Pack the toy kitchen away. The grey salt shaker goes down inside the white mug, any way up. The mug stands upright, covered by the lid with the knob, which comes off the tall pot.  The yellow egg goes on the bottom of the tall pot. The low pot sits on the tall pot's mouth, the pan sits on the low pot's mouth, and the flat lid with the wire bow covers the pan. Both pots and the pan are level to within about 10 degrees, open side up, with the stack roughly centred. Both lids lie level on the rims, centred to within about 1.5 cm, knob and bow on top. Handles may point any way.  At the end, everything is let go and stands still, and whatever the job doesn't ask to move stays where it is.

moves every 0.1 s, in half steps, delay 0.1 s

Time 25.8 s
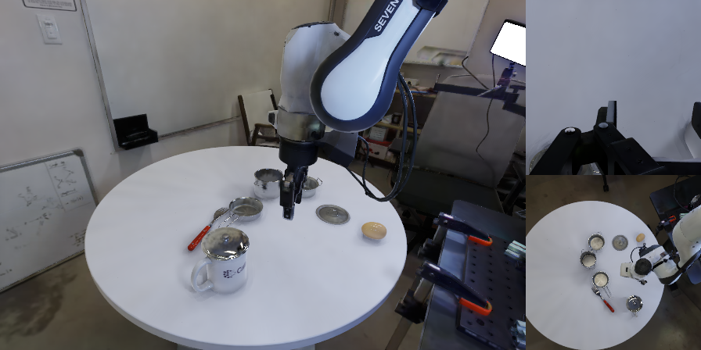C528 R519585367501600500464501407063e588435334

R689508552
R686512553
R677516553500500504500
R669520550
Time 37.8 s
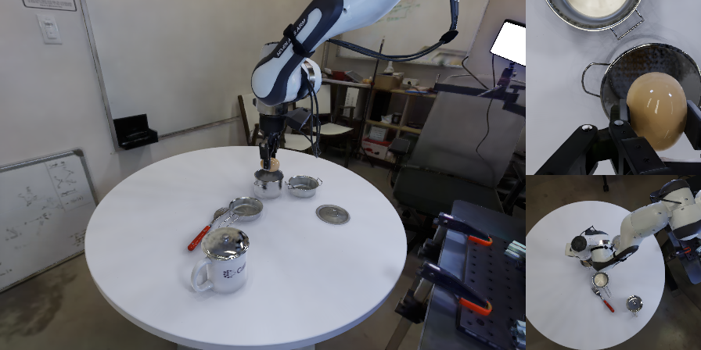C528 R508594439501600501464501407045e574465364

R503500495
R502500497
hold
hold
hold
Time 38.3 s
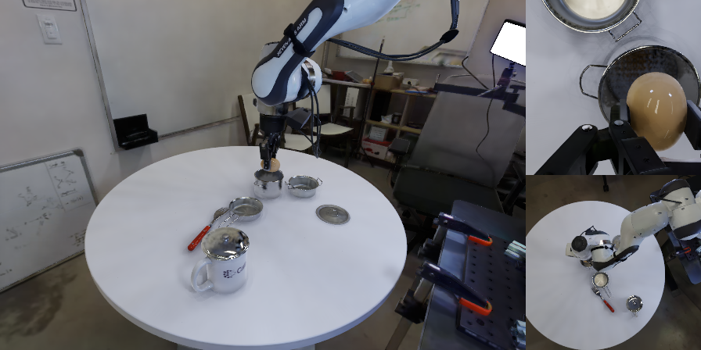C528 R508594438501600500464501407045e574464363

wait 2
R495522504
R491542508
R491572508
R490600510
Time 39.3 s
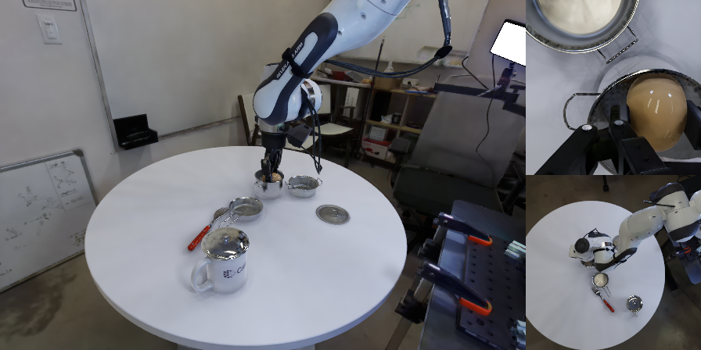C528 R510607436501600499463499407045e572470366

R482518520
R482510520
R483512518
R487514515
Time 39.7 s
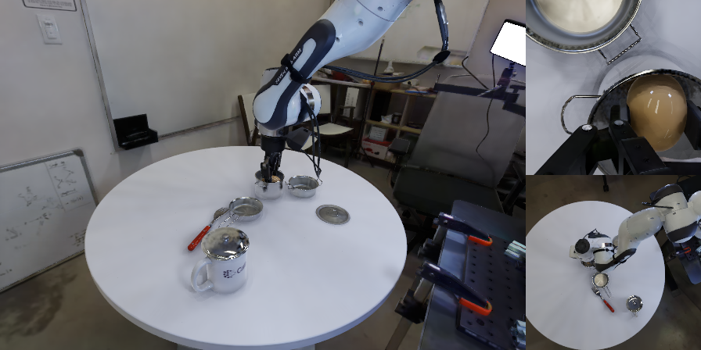C528 R510608436501600499463500407045e572472366

R491514511
R496512507
R498506503
hold
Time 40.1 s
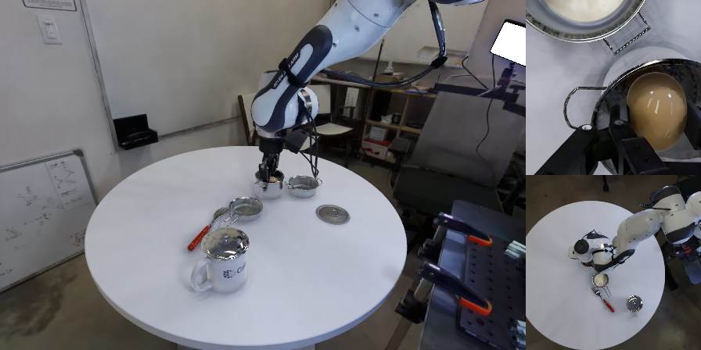C528 R508611438500600500464500407045e571475367

R500496500
R501496498
R504496498
R504496498
R504496498
R504496498
R504496498
R504496498
R504496498
R504496498
R504496498
R504496498
R504496498
R504498498
R504498498
R505498496
R505500496
R502500497
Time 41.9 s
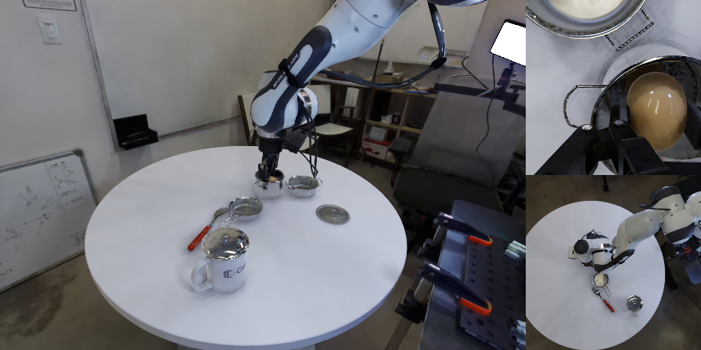C528 R508610438500600501464501407045e571475367

hold
hold
hold
R501500498498500499514
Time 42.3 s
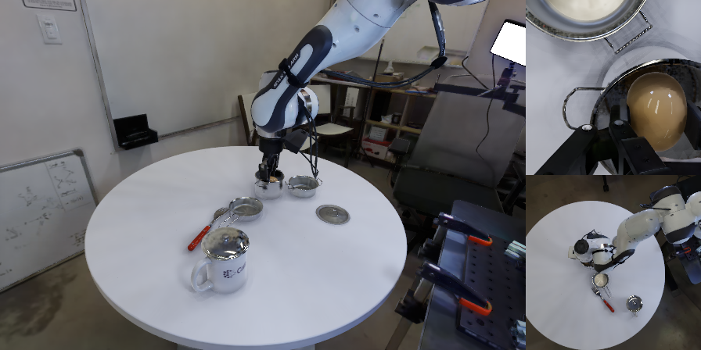C528 R508610438500600500464500407045e571475367

R501500498498500499505
R500498500500500500505
hold
R501484498
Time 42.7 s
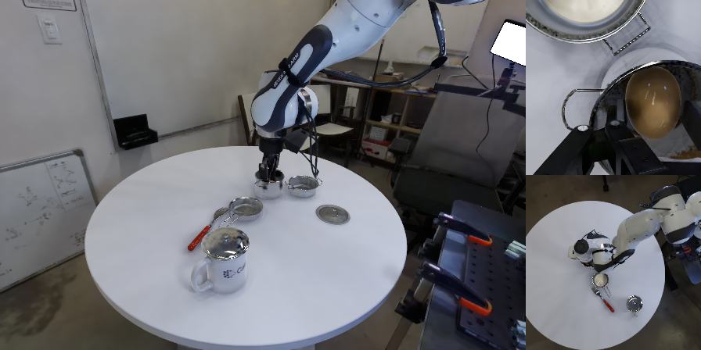C528 R508610438500600500464500407049e571474367

R506470494
R507450492
R507436492
R514428492500496500500
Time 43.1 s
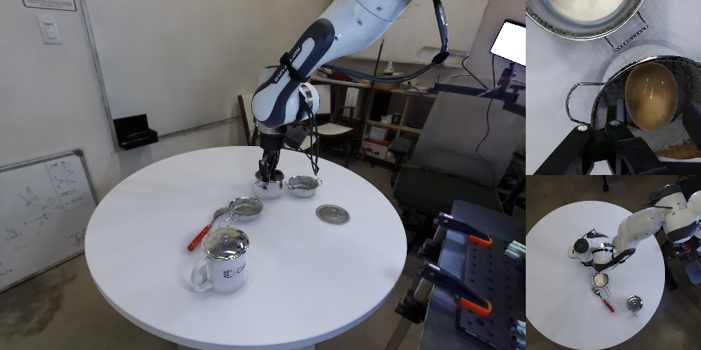C528 R508606438500600500464500407050e572471366

R519424490500494500500
R550440485499484497500
R576456479499474497500
R607478474501466498500
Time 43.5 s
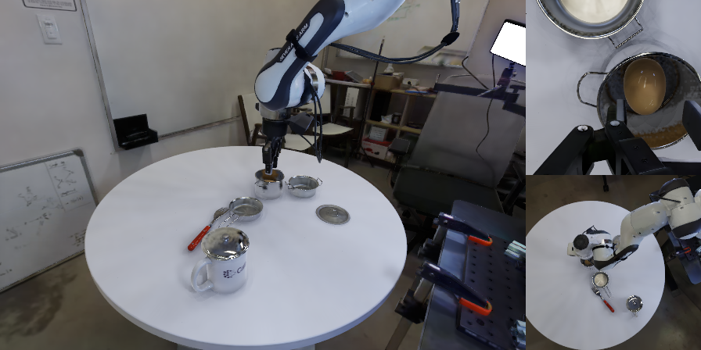C528 R511596437499600500468499405050e576464364

R626492473501460498500
R623506474504460500500
R612516474504460500500
R582524473505466503500
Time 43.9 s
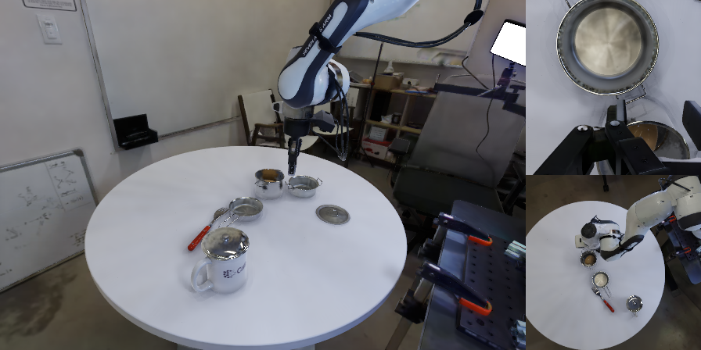C528 R528595434501600498485498401050e582455364

R558528475505470503500
R529520486505480503500
R507510495506488501500
R495500504506492501500
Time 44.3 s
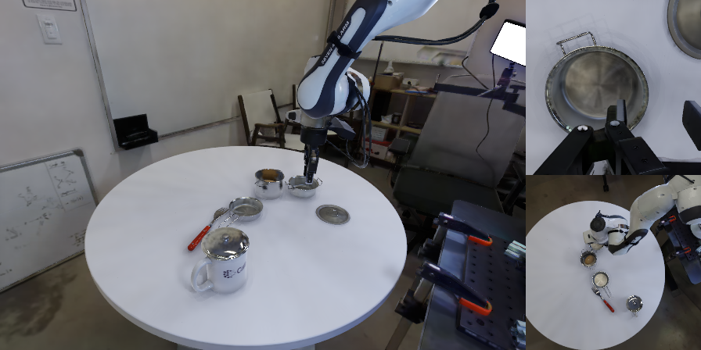C528 R539600430501600497496497400050e586452364

R491496508508494502500
R491496511508494502500
R492496509506496501500
R494498506
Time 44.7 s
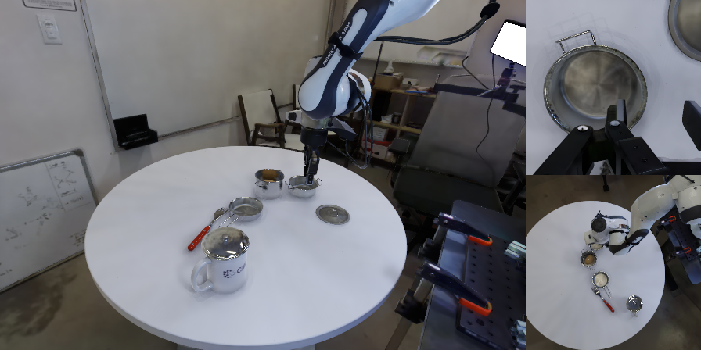C528 R538600429501600498498498400050e586452364

R497500505
R500500504
hold
hold
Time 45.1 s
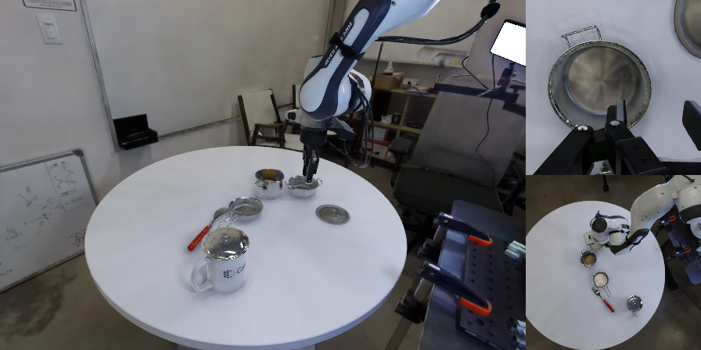C528 R538599430500600500500500400050e587452365

hold
hold
hold
hold
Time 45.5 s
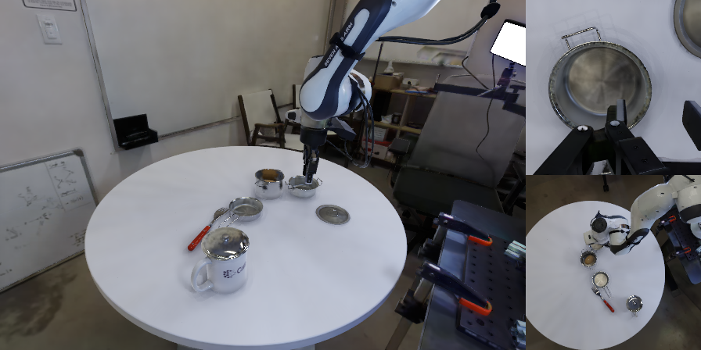C528 R538599430500600500499500400050e587452365

hold
R497516505500498500477
R494530510500498500477
R496554511500498500480
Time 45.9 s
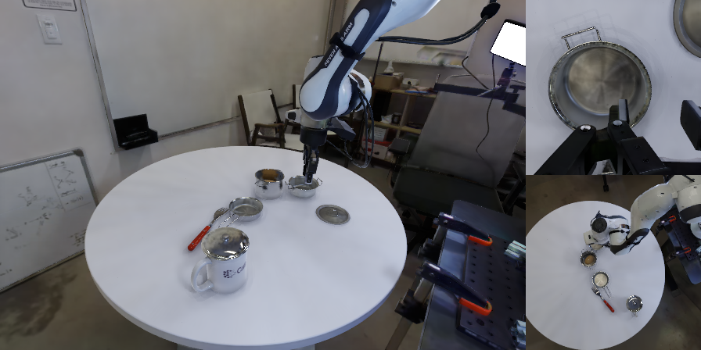C528 R538599430500600500499500400042e587453365

R495574513500498500489
R497576510
R497570510
R494550510
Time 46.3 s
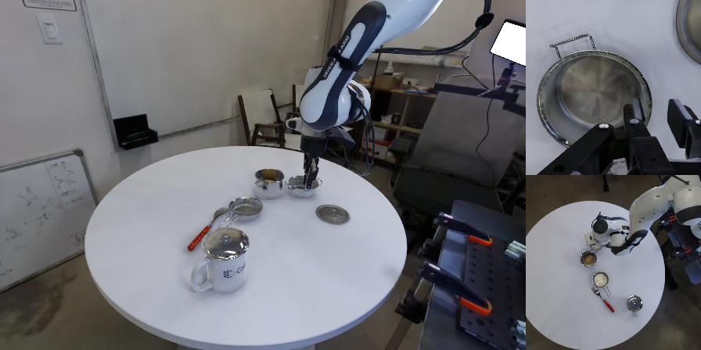C528 R539606429501600500499500400026e585456367

R490530513
R489518515
R488512516
R489512515
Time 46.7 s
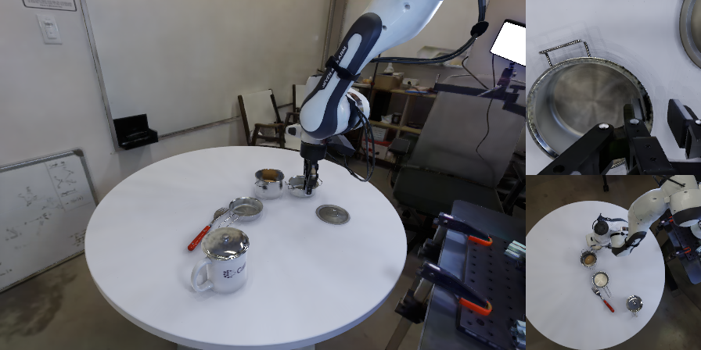C528 R539610429501600500499500400026e584459368

R492512514
R493512512
R496512507
R498508503
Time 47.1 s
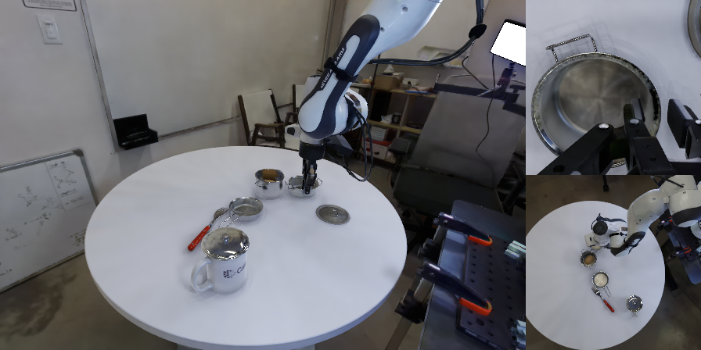C528 R538611431500600500499500400026e584460369

hold
hold
R499496497
R499494497
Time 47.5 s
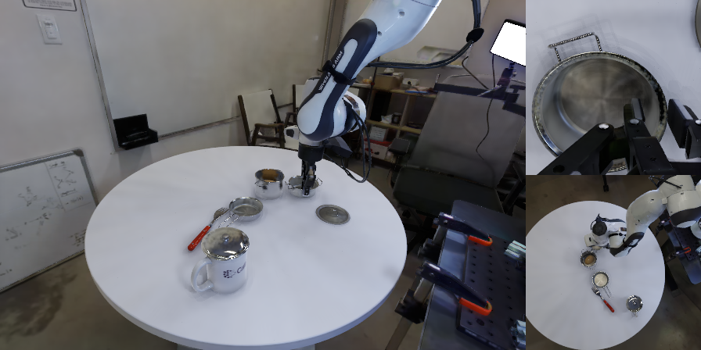C528 R538612431500600500500500400026e583461370

R502496497
R502496497
R502496497
R502496497
R502496497
R502496497
R502496497
R502496497
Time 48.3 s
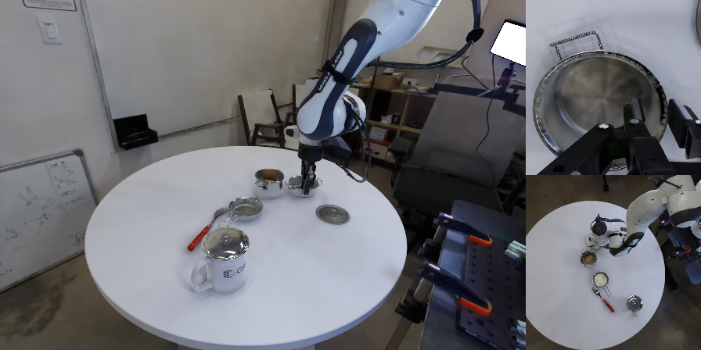C528 R538612431500600500500500400026e583461370

R502496497
R502496497
R501496498
hold
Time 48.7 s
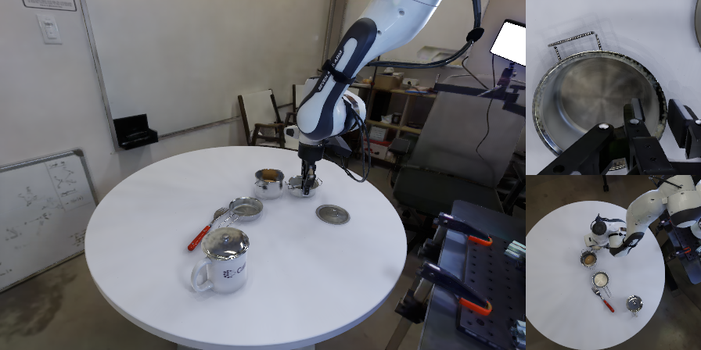C528 R538612431500600500500500400026e583461370

hold
hold
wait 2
R502500497500500500474
R501500498502500501474
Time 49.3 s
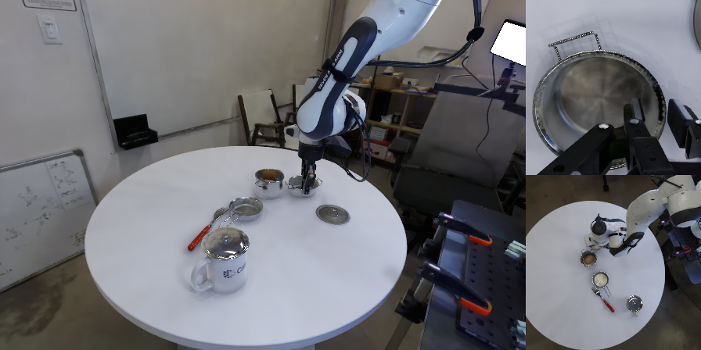C528 R538611431500600500500500400026e583460369

R500500500502500501478
R500498500502500501486
hold
hold
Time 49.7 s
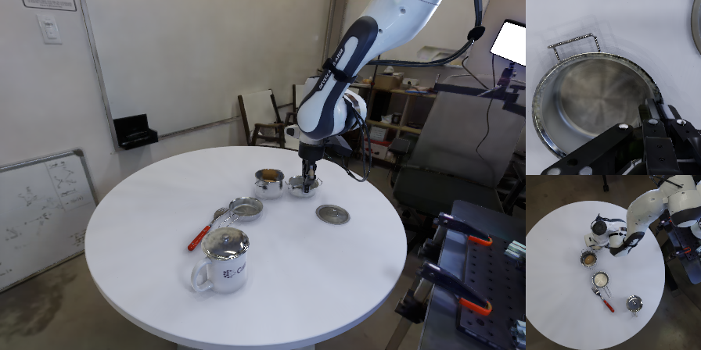C528 R538611431500600499500499400004e583460369

R502486497
R504468493
R503432495
R502400497
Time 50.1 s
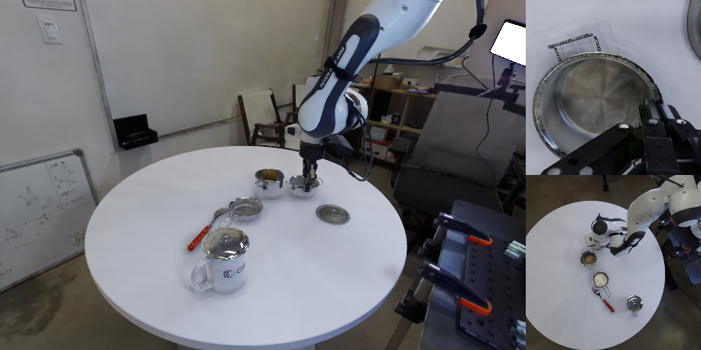C528 R538610430500600500500500400003e584458368

R502360497
R506330494
R507310492499502497497
R508300491
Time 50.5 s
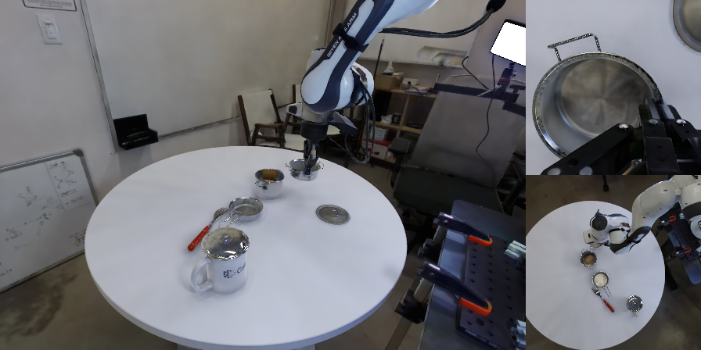C528 R537595431498600500499500400004e589450364

R500300488500504496497
R493304489501506494497
R476314489501508494497
R462322494502510492497
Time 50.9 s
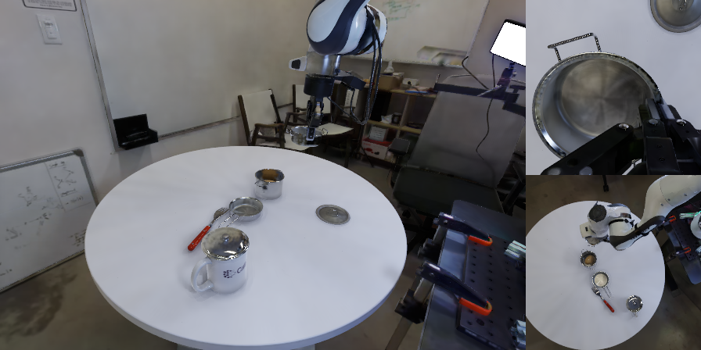C528 R535562429496600499499499400004e599436351

R437352501503510490497
R420380507505510491497
R402444515505510491497
R388500523504510489497
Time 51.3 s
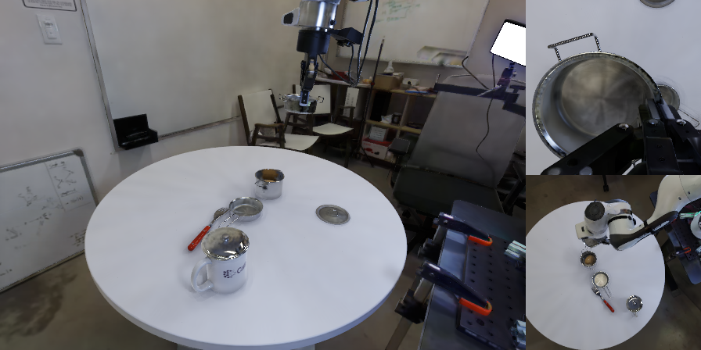C528 R525539426495600498497498400004e603431344

R397574527504510489497
R405630529504512489497
R429672531504512489497
R442692534507512492497
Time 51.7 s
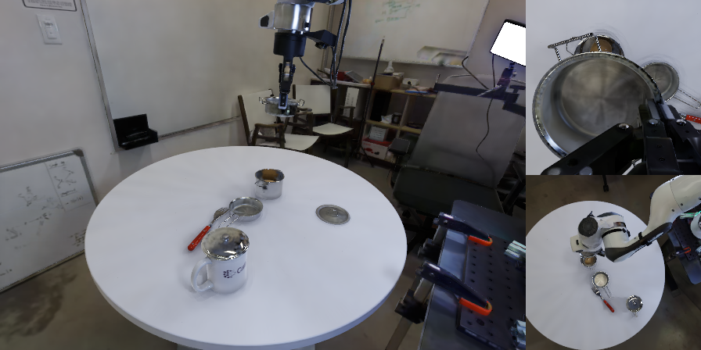C528 R512546424497600497495497400004e595436348

R460688535506510494497
R468678532507510495497
R474650529506508497497
R475628527506508497497
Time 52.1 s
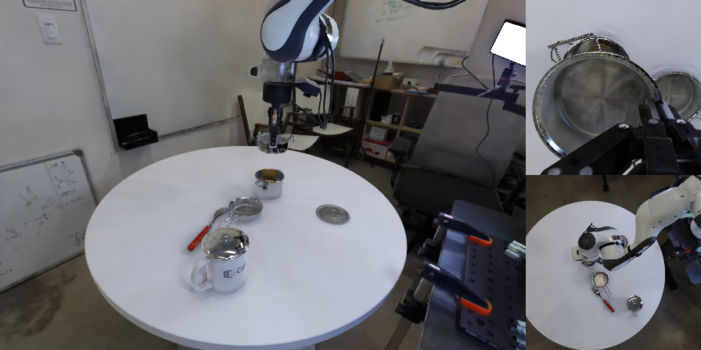C528 R509574425499600497493497400004e584447356

R481598521505508499497
R483576518505506499497
R484546516505506499497
R484526516504506500497
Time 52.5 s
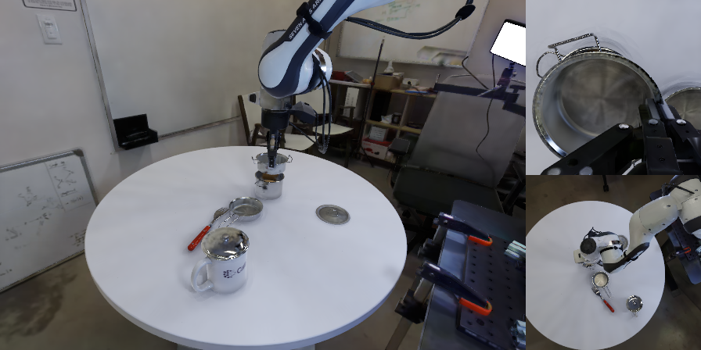C528 R509588425500600498492498400004e579454360

R483512518504506500497
R483506518504506500497
R483506518504506500497
R484508516504506500497
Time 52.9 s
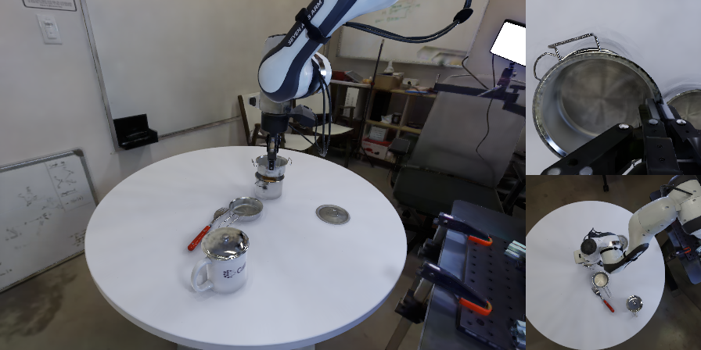C528 R509590425500600498492498400004e579456360

R485508514503504499497
R490510510
R493508508
R500504504
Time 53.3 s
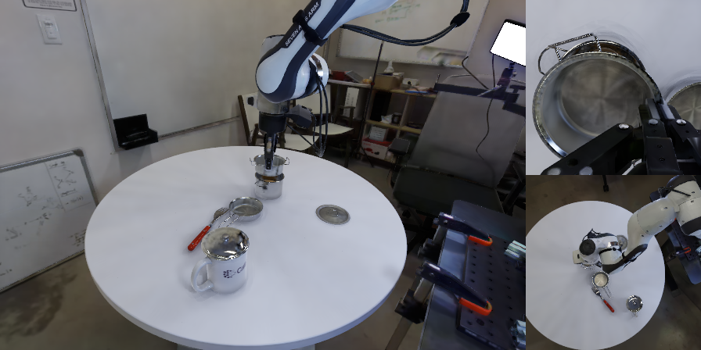C528 R507590427499600499489499401004e578457361

hold
R504498500
R505496499
R505496499
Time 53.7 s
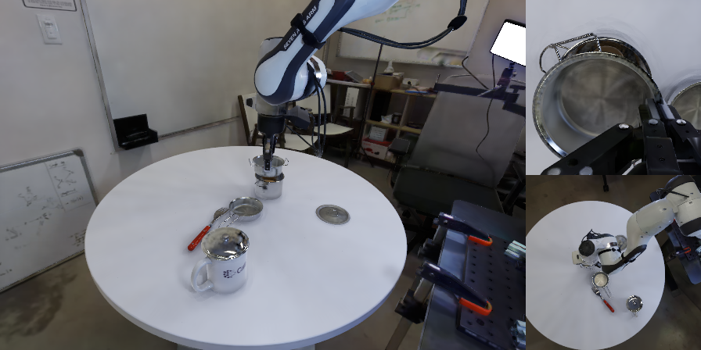C528 R506591427499600500489499401004e577458361

R504496498
R504496498
R504496498
R504496498
R504496498
R504496498
R504496498
R504496498
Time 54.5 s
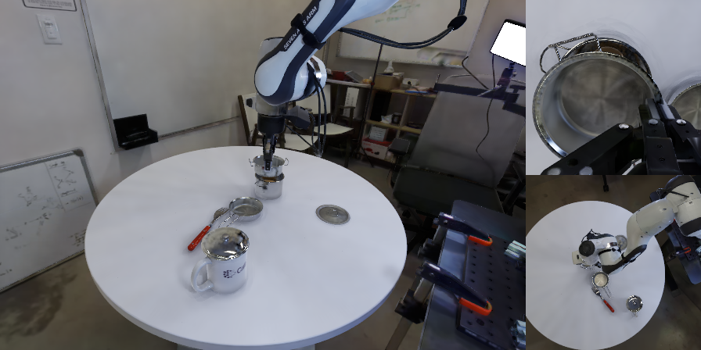C528 R507591427500600500490500401004e577458361

R503496499
R503496499
hold
hold
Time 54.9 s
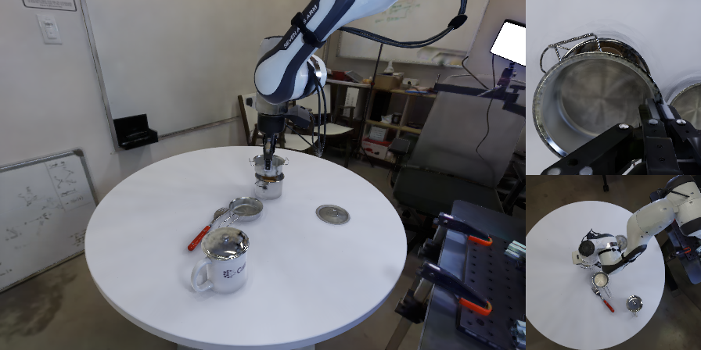C528 R507591427500600499490499401004e577458361

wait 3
R502510501
R501518503
R503524499
R505530499
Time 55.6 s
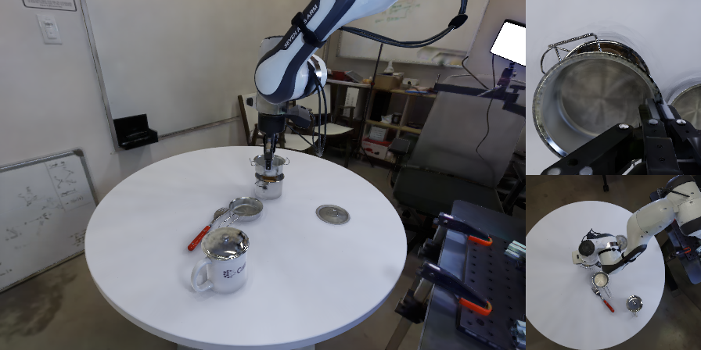C528 R507591427500600499490499401004e577458361

R502528501
R498524503
R494518506
R493514508
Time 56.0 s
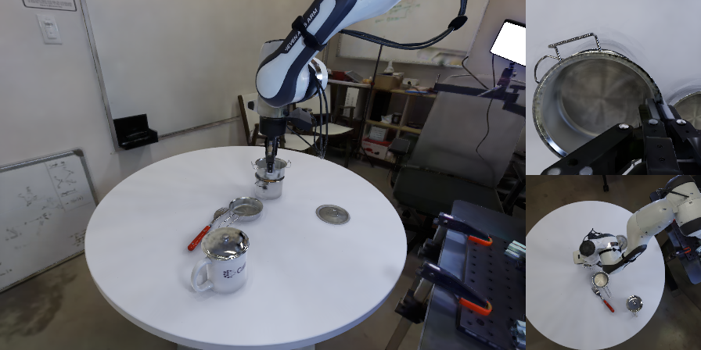C528 R509593426501600498490498401003e577458361

R492514509
R493512508
R494510506
R495506504
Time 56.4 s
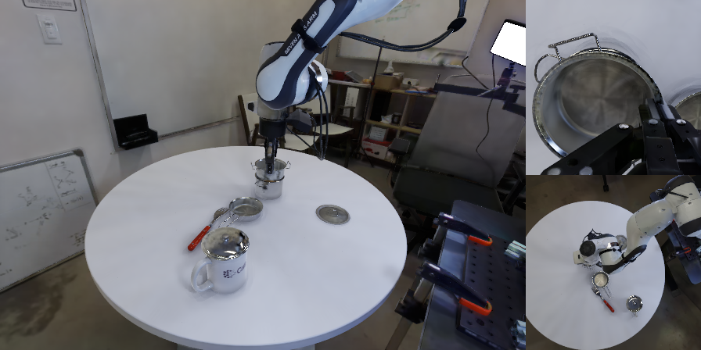C528 R508594427500600499490499401003e577459361

R496502502
R496498502
R496496502
R496498502
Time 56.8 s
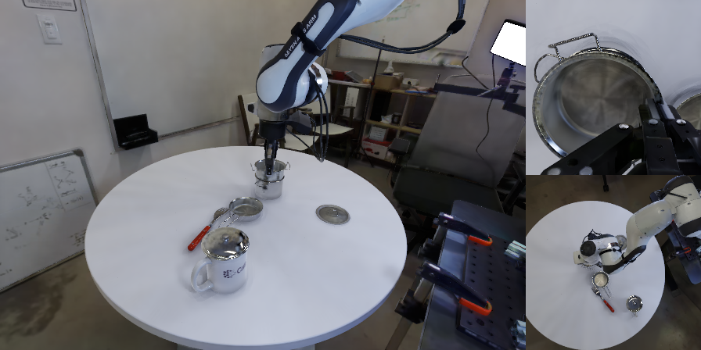C528 R508595427500600500490500401003e577459362

R497498501
hold
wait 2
R500500500500500500522
R500500500500500500522
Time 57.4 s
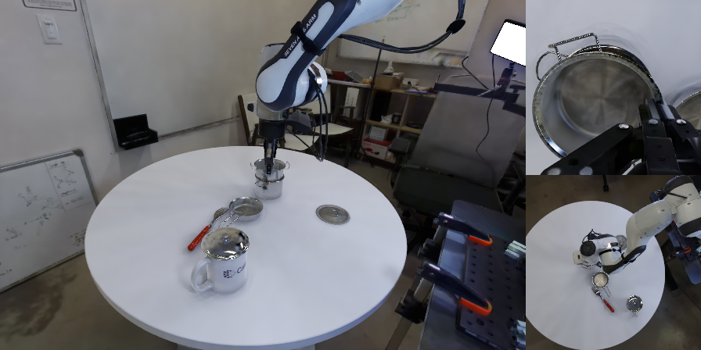C528 R508594427500600500490500401005e577459362

R500500500500500500520
R501500498500500500511
R505482496
R509466492
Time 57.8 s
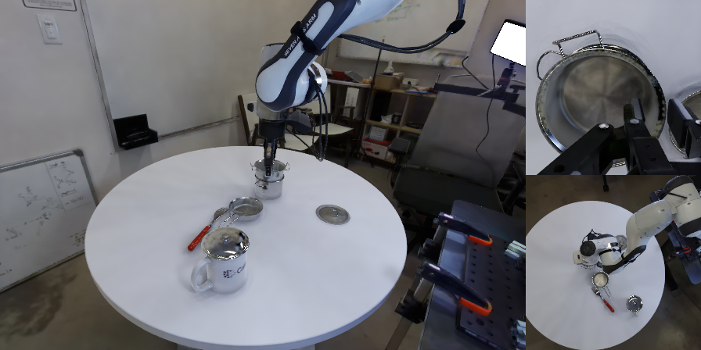C528 R507594427500600500490500401026e577459361

R499452481500498500500
R493442468498494499500
R476458433499486497500
R459476403498480496500
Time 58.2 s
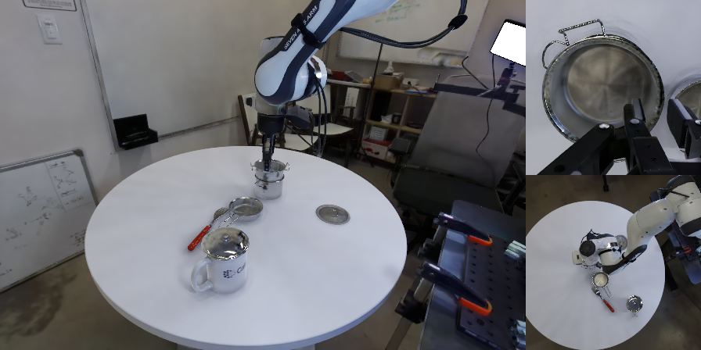C528 R505590427498600501490501400026e577457360

R451510371498472496500
R450536357499468495500
R463556371500468496500
R470568395503472499500
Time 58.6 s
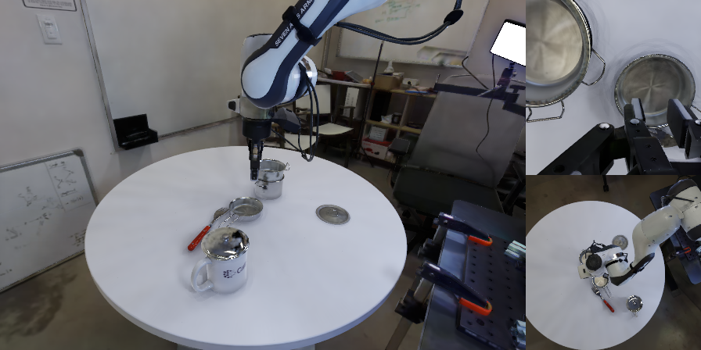C528 R497590413499600499501499400026e575456356

R487572430503478499500
R501568457503482499500
R508546482502488501500
R508524493502492501500
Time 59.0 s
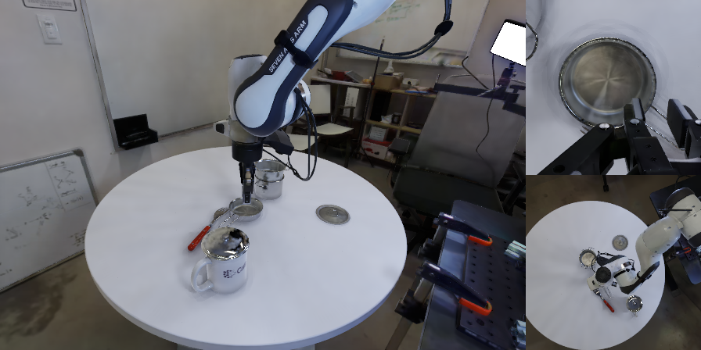C528 R493601398501600499514499401026e570460353

R506508497502494501500
R505498499
R505496499
R505496499
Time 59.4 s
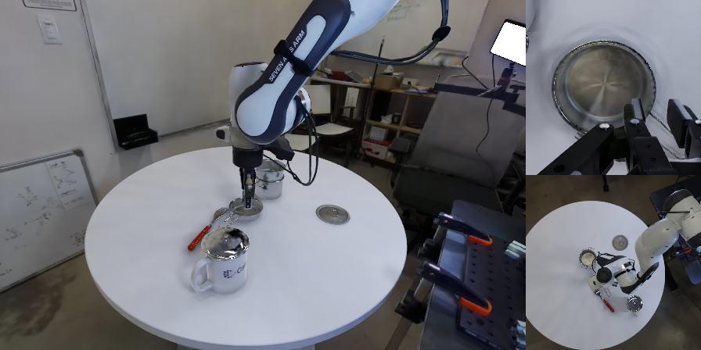C528 R493603398501600499515499401026e569461353

R505498499
R506498497
R506496497
R506496497
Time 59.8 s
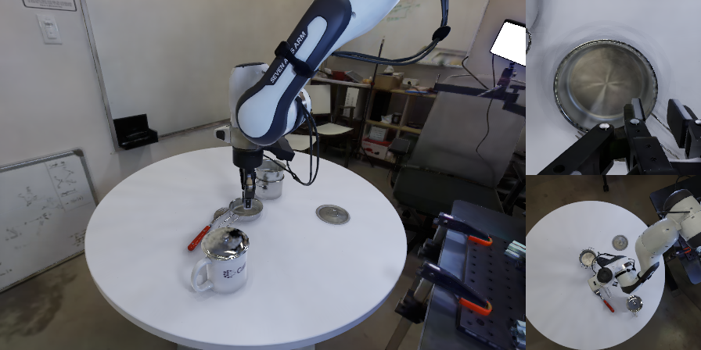C528 R493603398500600500517500401026e569461353

R504494498
R504494498
R501496498
hold
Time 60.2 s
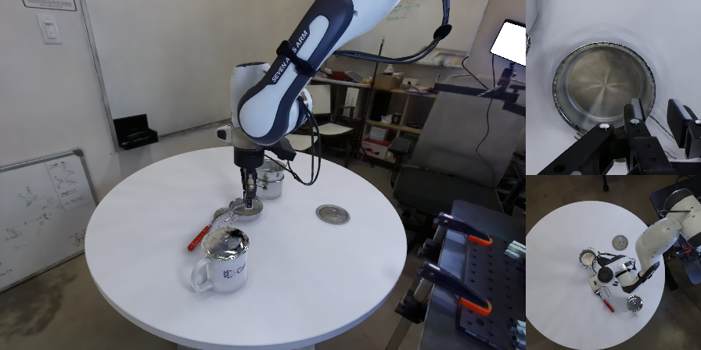C528 R494603398500600500517500401026e569461353

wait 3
R495512501
R489524503
R489548503
R489572503
R491578504
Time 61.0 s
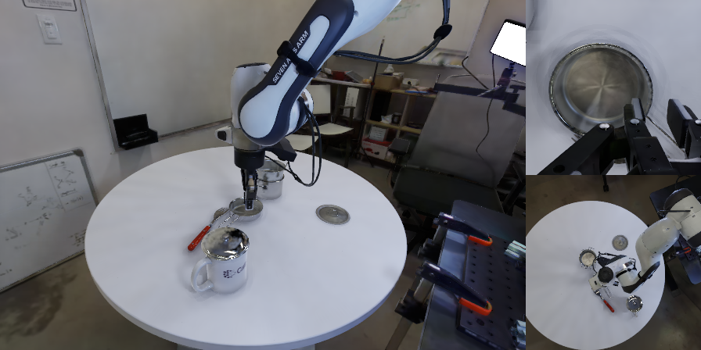C528 R494604397500600499517499401026e569461353

R494576503
R489554507
R485534510
R482518511
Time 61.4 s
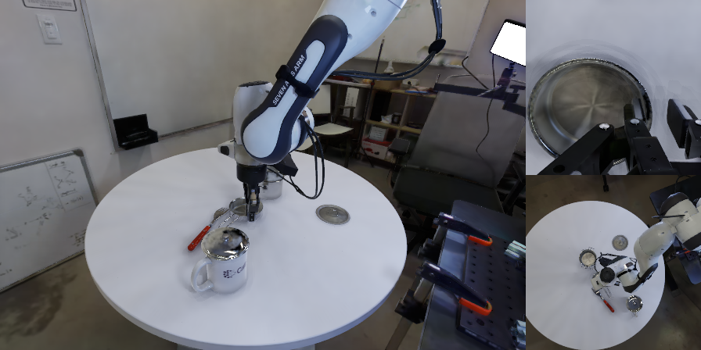C528 R496613396501600499517499401026e567466355

R481512512
R484512512
R488514509
R493512505
